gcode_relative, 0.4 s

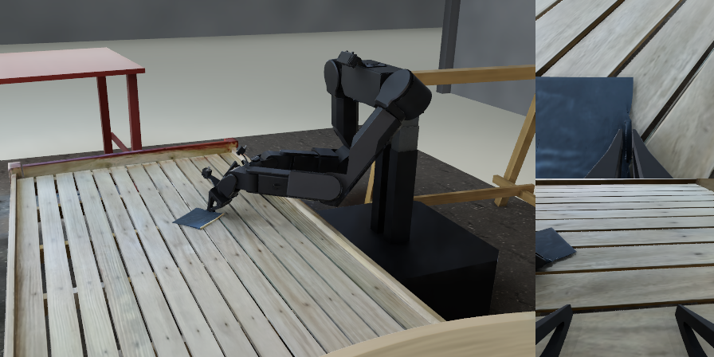R 435 -247 51, 92 -5 -40, -5 -100 1, 99. L 546 -102 19, 42 -48 -77, -76 -65 -1, 9. Camera 1004 1679 794, -33 -88 -34, -94 35 0

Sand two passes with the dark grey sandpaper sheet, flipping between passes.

T2 G91 G1 X-0.4 Y-0.9 Z0.2 A-0.2 B-0.1 C-0.2 S30.1
